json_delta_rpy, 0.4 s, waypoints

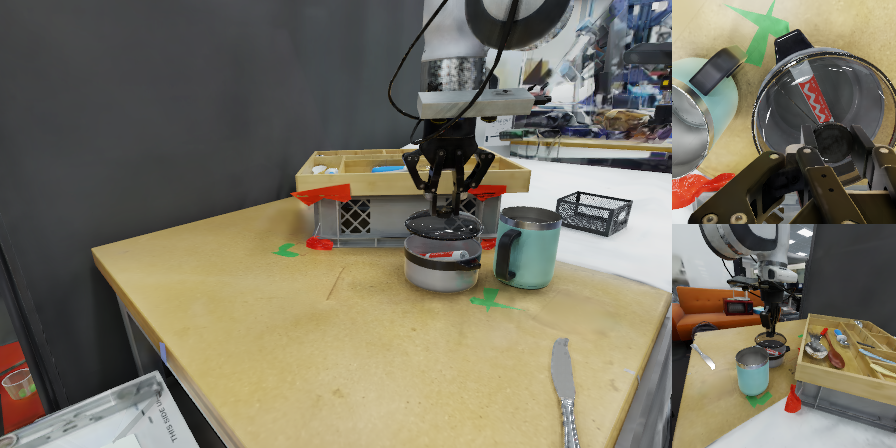R 553 23 125, 0 0 -100, 81 58 0, 31. Camera 323 564 304, 61 -72 -34, -77 -64 -4

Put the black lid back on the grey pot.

{"arm": {"position": {"x": -0.8, "y": -0.3, "z": -16.3}, "grip": 0.00}}
